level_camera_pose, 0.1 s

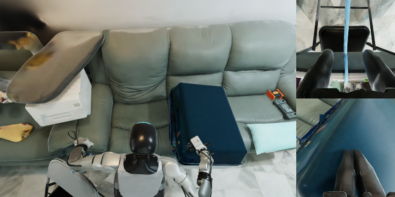R 283 1029 356, -10 56 82, 84 -39 37, 0. L -441 1126 265, -18 94 -30, 85 -1 -52, 42. Camera 1846, -1 84 54, 100 1 0
R571757339490556582584461537000 L390782316482594470585499448042

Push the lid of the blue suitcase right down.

R571757339490556582585461537000 L390781316482594470585500448043
